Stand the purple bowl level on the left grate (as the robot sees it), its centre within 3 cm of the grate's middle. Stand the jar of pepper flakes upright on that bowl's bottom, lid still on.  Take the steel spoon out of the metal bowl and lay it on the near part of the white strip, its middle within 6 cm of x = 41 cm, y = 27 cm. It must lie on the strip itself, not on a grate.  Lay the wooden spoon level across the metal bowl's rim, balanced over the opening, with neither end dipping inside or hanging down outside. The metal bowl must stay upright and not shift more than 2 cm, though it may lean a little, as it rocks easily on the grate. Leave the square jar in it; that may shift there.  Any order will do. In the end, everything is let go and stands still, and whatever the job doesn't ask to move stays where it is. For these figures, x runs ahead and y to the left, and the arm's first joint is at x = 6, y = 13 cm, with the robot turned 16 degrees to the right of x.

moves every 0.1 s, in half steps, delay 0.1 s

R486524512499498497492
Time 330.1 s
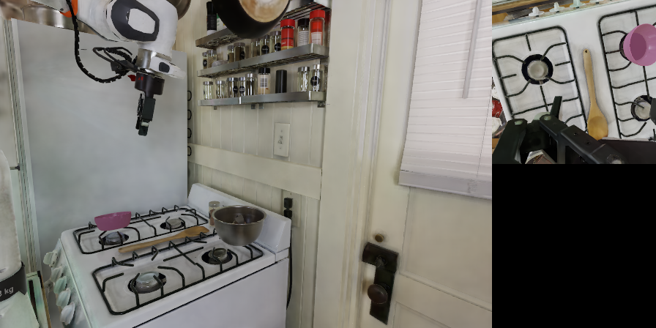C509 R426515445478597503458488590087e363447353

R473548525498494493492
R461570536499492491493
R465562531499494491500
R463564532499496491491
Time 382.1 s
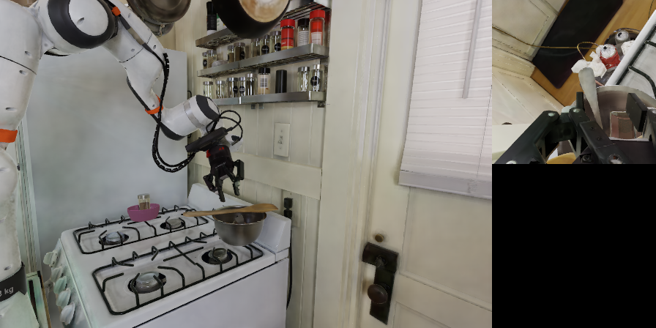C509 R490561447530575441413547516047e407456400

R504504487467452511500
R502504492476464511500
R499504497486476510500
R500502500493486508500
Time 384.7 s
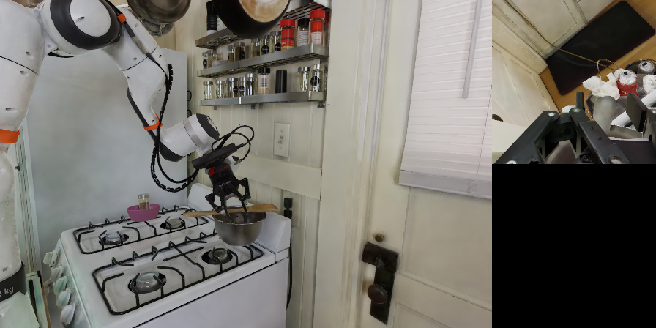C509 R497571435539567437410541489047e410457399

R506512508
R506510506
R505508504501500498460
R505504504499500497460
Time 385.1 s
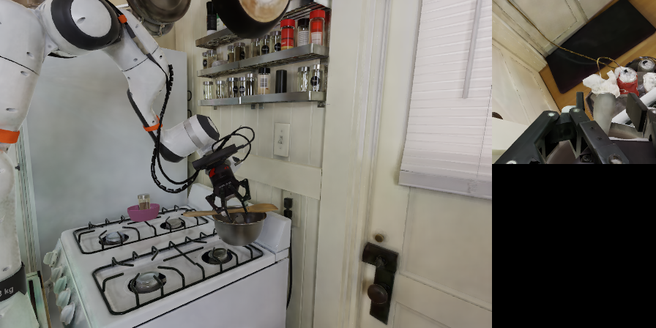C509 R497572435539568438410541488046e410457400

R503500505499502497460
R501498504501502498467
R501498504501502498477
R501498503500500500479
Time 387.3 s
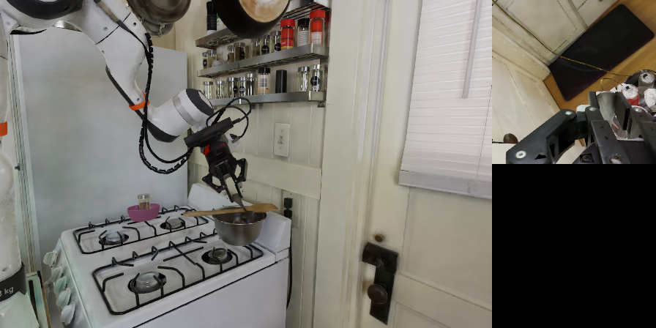C509 R494551420536571439410543497022e398448383

R461474456540520519490
R463478463543520518490
R463480465545520518490
R464478468545520516490
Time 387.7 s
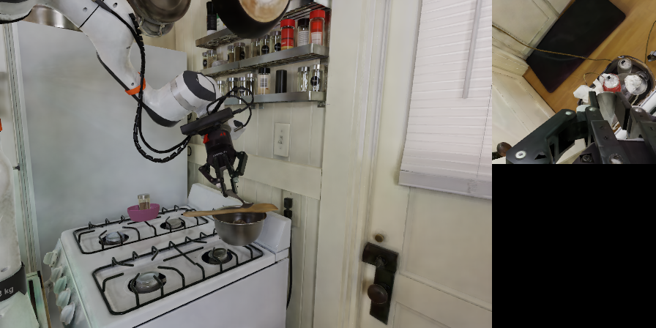C509 R491548415523583450408535517022e393445375

R470484476534512513490
R476490484521504507490
R479498493513496504490
R481504500509494505490
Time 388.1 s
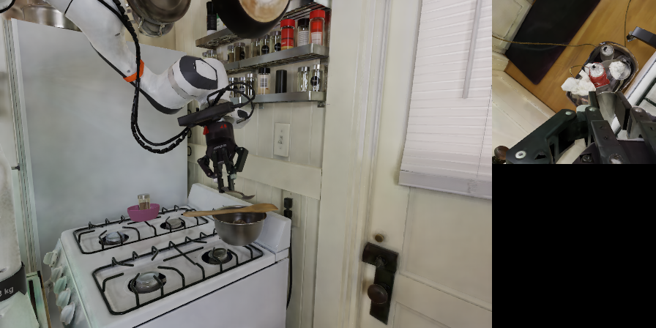C509 R489545412516589458408530527022e390444370

R483504501507494504490
R485502500507494504490
R488498498506496502490
R491496495
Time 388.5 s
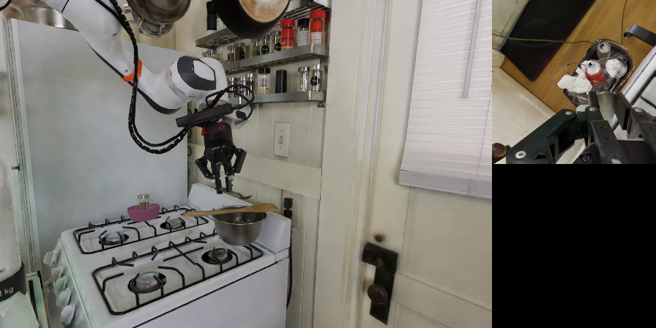C509 R488546413516590460408528527022e389444369

R495496496
hold
hold
hold
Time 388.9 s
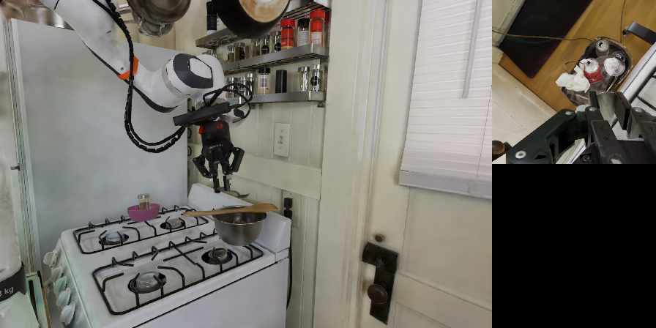C509 R487545412516591462407527526022e387444368

R503502503
R504502501
R504502501
R504502501
R504502501
R503502503
R503502503
R503502503
R503502503
hold
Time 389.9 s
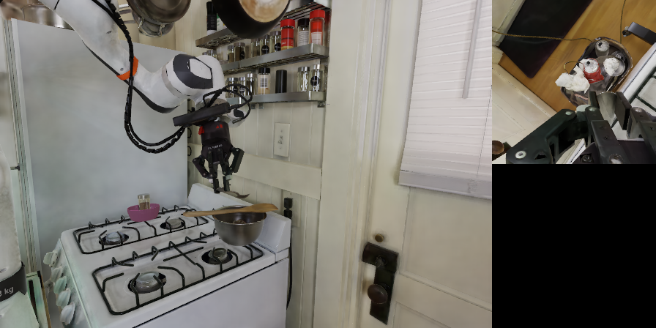C509 R487546412516591462407527526022e387444368

hold
R504498501
hold
hold
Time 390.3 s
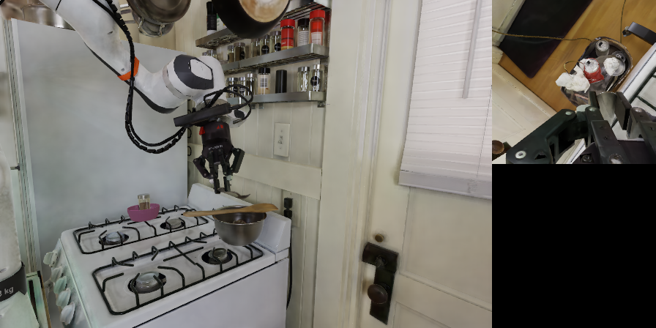C509 R487546412516591462407527526022e387444368

hold
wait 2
R470506507504506501490
R443514516508512500490
R416520522512516502490
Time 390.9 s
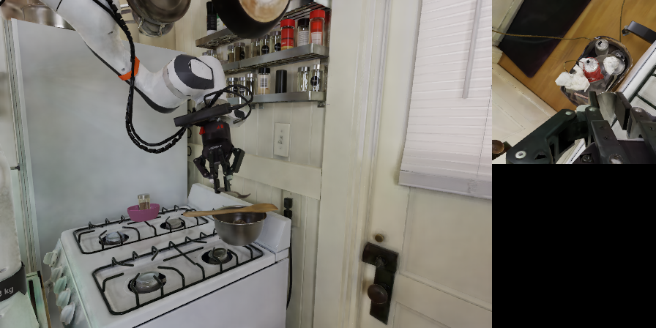C509 R486547414515592463408526528022e387444368

R424516516509512499490
R416512513511512497490
R409512515513514498490
R398516518518516497490
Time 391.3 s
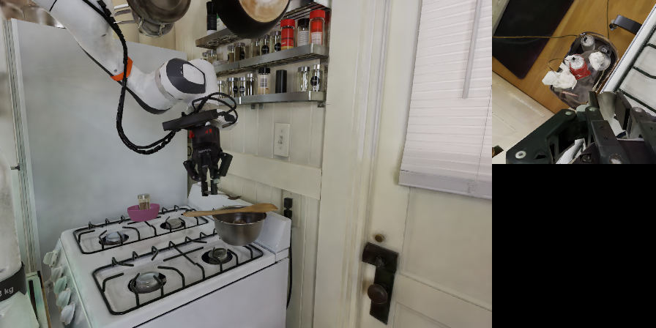C509 R476550417511593466410524536022e384444366

R416512513514512496490
R414514513514512496490
R410516514516514497490
R400520519518516497490
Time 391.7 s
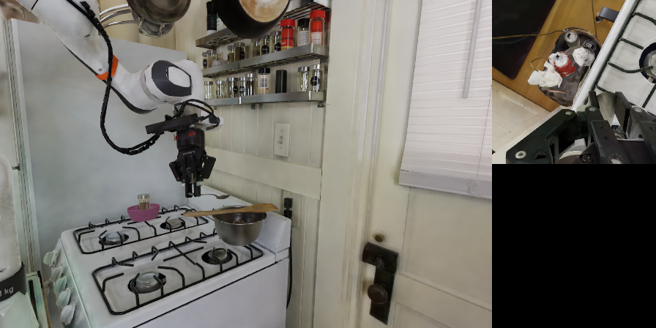C509 R465552421509595471412521543022e379444362

R419514512514512496490
R417514512514512496490
R412516514516514497490
R400520517518516497490
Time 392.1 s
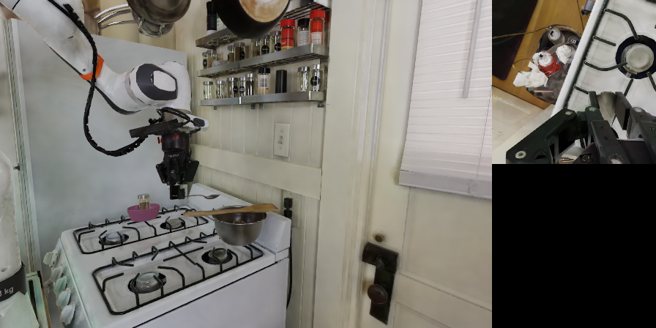C509 R454555424507597476416518551022e374444358

R419514510514512496490
R417514510514514496490
R412516512516514497490
R402520517518516497490
